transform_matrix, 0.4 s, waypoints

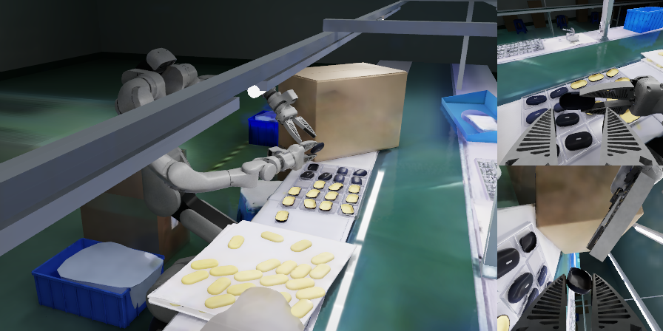R 532 306 148, 38 93 0, 11 -4 99, 45. L 487 342 183, 72 -30 -62, -39 -92 -2, 89. Camera 971 -1660 803, -33 88 -34, 94 35 0
right matrix: -0.919 0.106 0.379 0.532 0.377 -0.039 0.925 0.306 0.113 0.994 -0.004 0.148; gripper: 0.045
left matrix: 0.566 -0.393 0.725 0.487 -0.260 -0.919 -0.295 0.342 0.782 -0.022 -0.622 0.183; gripper: 0.089

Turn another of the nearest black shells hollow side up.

right matrix: -0.535 0.760 0.369 0.525 0.212 -0.302 0.929 0.310 0.818 0.575 0.000 0.143; gripper: 0.035
left matrix: 0.566 -0.391 0.726 0.488 -0.261 -0.920 -0.292 0.344 0.782 -0.025 -0.623 0.183; gripper: 0.090
